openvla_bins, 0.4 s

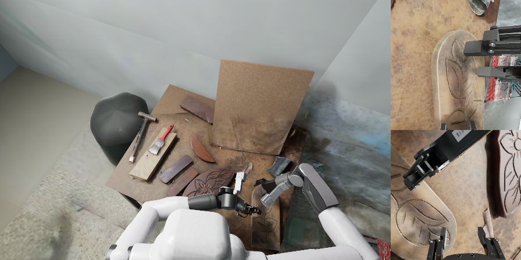R 326 299 1158, -40 42 81, -63 -77 9, 51. L 291 409 1134, 60 48 64, 78 -19 -60, 39. Camera 1260, 2 -49 -87

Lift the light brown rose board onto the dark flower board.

157 164 120 157 101 89 183 127 127 129 128 128 128 147
